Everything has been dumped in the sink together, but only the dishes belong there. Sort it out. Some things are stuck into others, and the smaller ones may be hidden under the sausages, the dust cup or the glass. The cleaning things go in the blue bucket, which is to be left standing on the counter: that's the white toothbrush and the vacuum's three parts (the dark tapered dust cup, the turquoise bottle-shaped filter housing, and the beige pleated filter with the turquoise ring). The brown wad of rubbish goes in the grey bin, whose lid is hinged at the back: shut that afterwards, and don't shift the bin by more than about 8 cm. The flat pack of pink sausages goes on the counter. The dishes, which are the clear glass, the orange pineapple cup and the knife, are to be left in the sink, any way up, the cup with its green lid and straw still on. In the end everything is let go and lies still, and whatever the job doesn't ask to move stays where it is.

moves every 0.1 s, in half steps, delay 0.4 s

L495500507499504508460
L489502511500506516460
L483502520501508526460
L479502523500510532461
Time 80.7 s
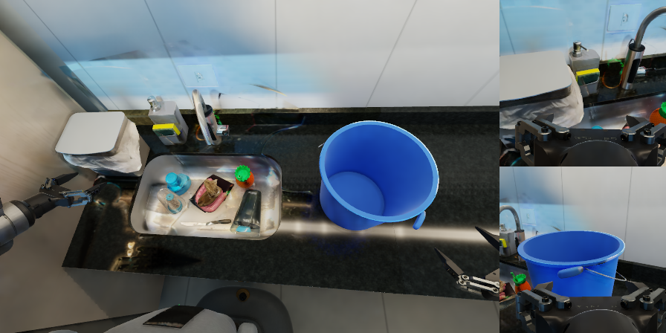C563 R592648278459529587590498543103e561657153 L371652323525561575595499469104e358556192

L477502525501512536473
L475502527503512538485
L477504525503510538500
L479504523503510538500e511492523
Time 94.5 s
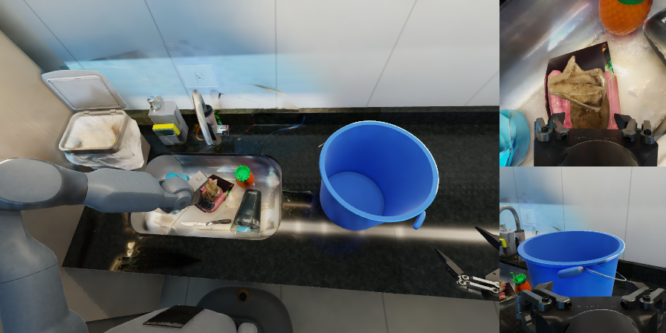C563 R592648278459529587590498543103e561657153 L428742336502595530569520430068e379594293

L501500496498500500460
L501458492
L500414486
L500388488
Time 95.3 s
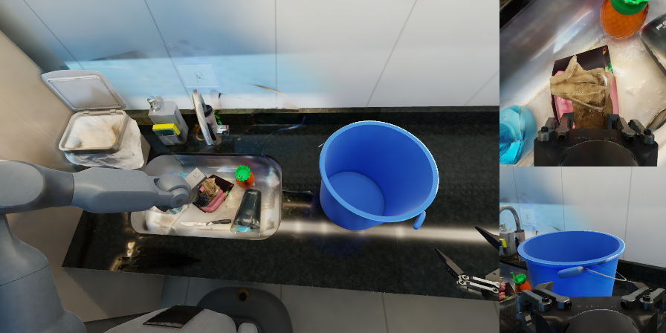C563 R592648278459529587590498543103e561657153 L428734334502596529569520431046e375590290

L485388480
L488418485
L495442491e515454442
L497472492e523468463
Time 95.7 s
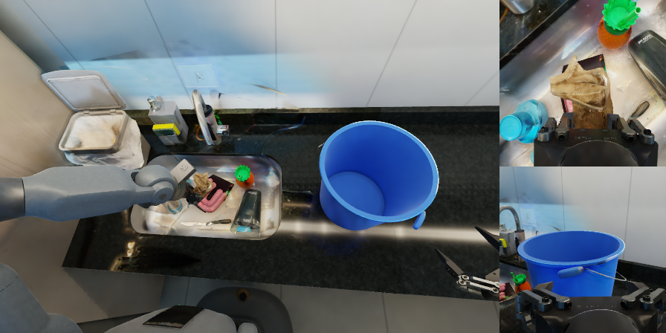C563 R592648278459529587590498543103e561657153 L427709329503596529569519431046e370573275

L494488501
hold
hold
hold
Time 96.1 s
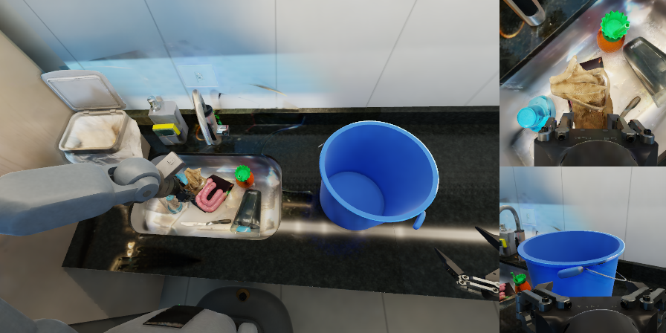C563 R592648278459529587590498543103e561657153 L425694326502596529569520430046e370562262

hold
L466470504514510500490
L432442507528518500490
L422434502528518500490e447468388
L427442497523518503490e475466388
L422442508521516505490
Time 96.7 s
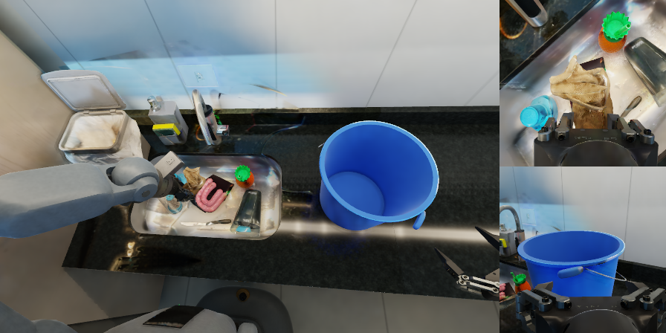C563 R592648278459529587590498543103e561657153 L423692326502595532568522430046e370560258

L429448513519516504490
L436452517514514502490e485492429
L440456518510512503490e506486437
L435456527509512507490
